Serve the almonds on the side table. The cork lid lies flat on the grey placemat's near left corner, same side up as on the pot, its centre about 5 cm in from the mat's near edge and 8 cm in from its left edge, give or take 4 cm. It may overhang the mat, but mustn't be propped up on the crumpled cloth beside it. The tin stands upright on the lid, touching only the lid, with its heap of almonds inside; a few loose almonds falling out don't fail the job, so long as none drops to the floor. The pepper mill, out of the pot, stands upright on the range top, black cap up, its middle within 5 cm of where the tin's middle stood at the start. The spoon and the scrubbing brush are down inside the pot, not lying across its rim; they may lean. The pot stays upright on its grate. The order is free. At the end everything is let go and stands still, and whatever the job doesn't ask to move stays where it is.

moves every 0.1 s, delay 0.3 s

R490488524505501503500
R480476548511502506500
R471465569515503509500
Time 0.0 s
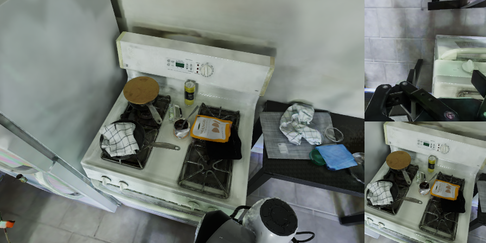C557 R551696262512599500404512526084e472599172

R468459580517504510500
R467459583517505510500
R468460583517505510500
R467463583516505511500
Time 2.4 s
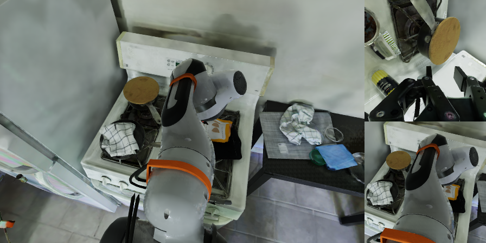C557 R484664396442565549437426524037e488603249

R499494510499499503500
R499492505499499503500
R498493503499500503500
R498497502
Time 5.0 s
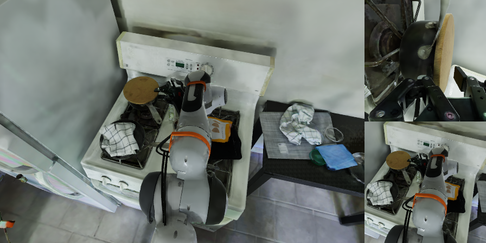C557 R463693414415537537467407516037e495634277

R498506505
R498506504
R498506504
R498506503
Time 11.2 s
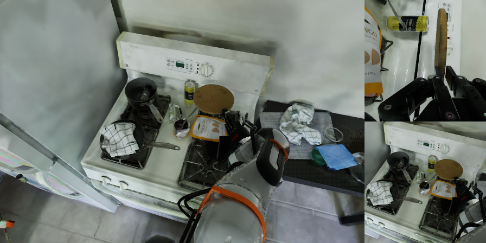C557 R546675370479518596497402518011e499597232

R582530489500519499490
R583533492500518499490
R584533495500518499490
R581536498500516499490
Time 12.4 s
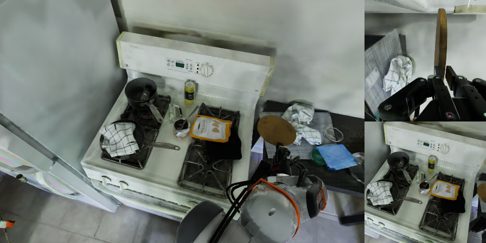C557 R608710348532522592508402520011e519611247

R539577512
R533572513501500498490
R528566514
R520556516
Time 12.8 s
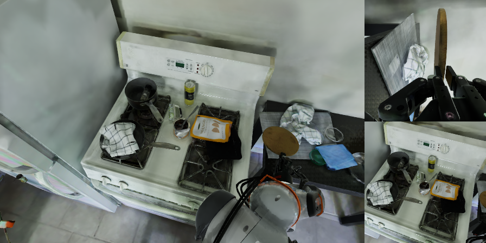C557 R619732345536523590509403522011e528625255

R513547518503498499490
R509530518504498499490
R507516518504498499490
R506506517504499499490
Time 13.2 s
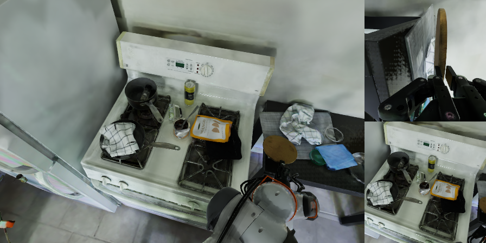C557 R624750344537525590509403523011e534638259

R505500516504499499490
R504500515503499499490
R503501514503499499490
R502503511
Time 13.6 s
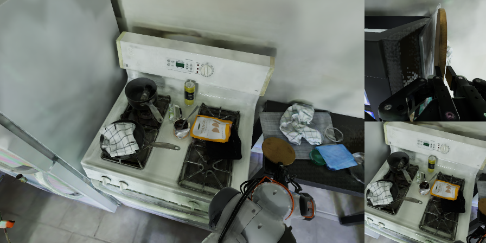C557 R625754345537524590509403523011e536643261

R502504507
R501503503
hold
hold
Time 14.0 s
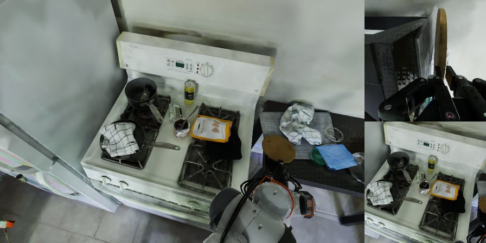C557 R625754348536522591508402521011e537645261

R499498500
R499498500
R499498500
R499498499
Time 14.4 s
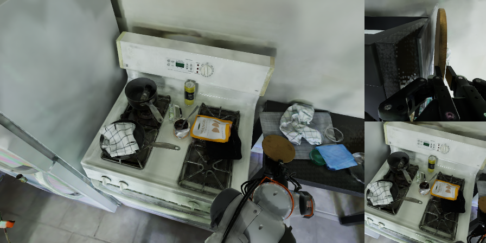C557 R626754349536521591507402520011e537646261

R499498499
R498498499
R498498499
R498498499
R498498499
R498498499
R498499499
R498499499
R498499499
R498500499
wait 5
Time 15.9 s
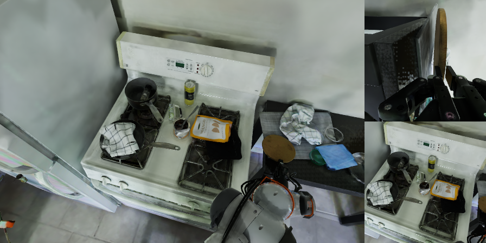C557 R626754348536521591508402520011e537645261

hold
R503502497
R505505494
R507507491
R509509489499499501490
R509511490496499502514
R507514492493499503500
R505517495490499504508
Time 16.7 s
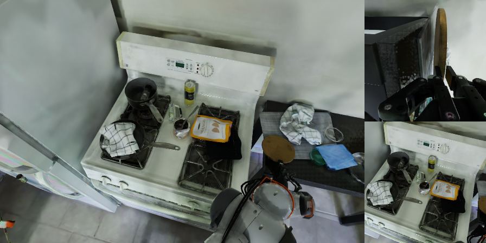C557 R626755347536522590508402521011e537645261

R504518498488499506500
R504516501487499507500
R504513502486499507500
R502509496489499505500
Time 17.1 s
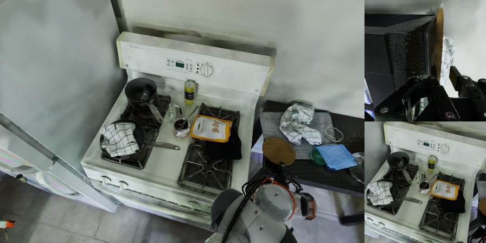C557 R627758344536528589509404526019e537645261

R501506490492500504500
R499505482494500503500
R496505476496500503500
R496504480496500503500
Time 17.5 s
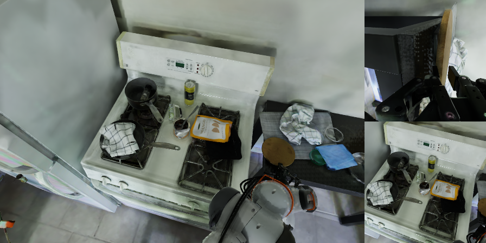C557 R626760345534537586512407535019e536644261

R497502486498500502500
R498500493
R499500496
R500501497
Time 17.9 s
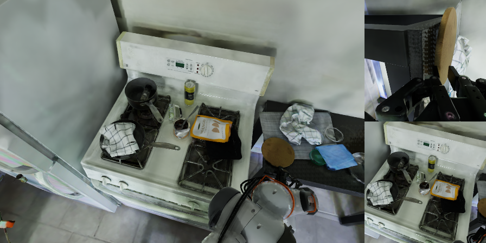C557 R625761340535540585514408537019e536643261

R500501497
R500501498
R500501498
hold
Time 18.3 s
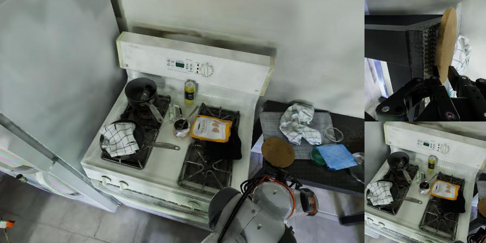C557 R625761339535540585514409538019e536642261

hold
hold
hold
hold
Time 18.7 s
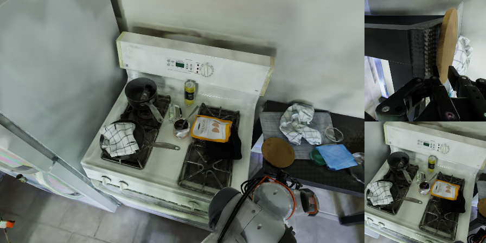C557 R625761338534541585514409538019e536642261

R497478493495495497500
R494456485491490493500
R488435481487486490500
R482422481485485488500
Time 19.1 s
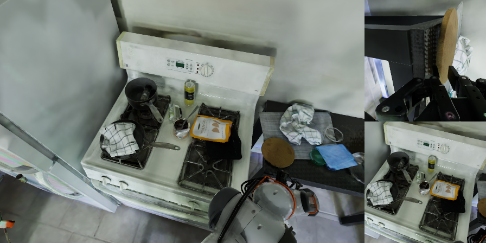C557 R625760338533541585514409539019e535639260

R467420490483483485500
R454422500483481483500
R442425510482479481500
R437428515482478480500
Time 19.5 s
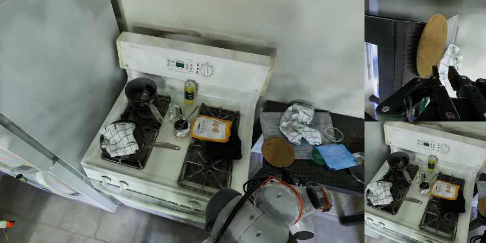C557 R622741334523549584495414551019e528627255

R436430517482478479500
R436432518483479479500
R436437519485480480505
R435442521486481481505
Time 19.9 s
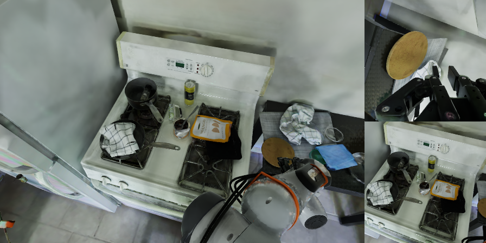C557 R605719340513561578467428561019e515610248

R432450523488483483506
R430456526489484484500
R426463530490485486505
R424469533491486487500
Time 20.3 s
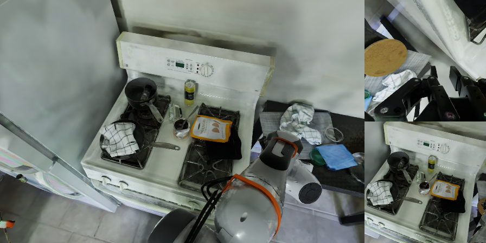C557 R585702347508571570442446561024e503600240

R423473537493488488507
R423476539494489489505
R422478541495489490507
R423478542495489490500
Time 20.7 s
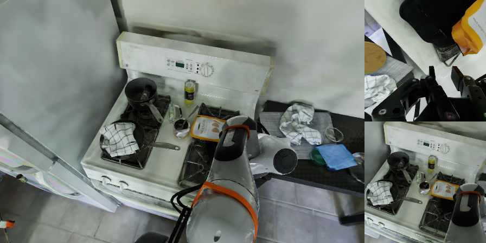C557 R560693357505578562427461556030e495596234

R423477543496489490506
R424476545496489491500
R423475548496489492507
R422475550494489492500
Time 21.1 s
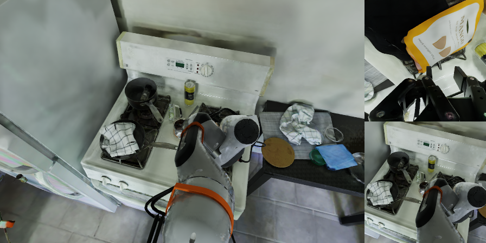C557 R535690367505583555417473548038e490595232

R423477553494489492508
R423479557494488492500
R424484560495489492506
R425488562495489492500
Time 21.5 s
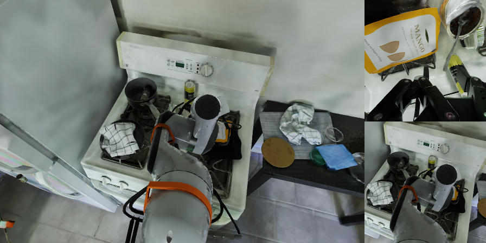C557 R509684377505586550410482539045e486596235

R427493563496490492500
R428496564498491493500
R430501566499492494500
R432504566500492495500
